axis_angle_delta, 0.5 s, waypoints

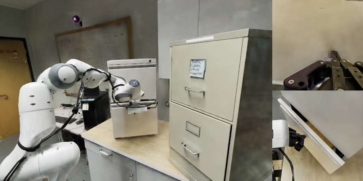R 687 39 267, 48 35 -80, -63 78 -4, 0. Camera -180 -551 698, 81 53 -23, 54 -84 -5

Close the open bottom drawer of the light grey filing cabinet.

position: 1.9 1.7 -0.5; rotation: 0.70 0.65 -0.29 2.0; gripper: 0.0
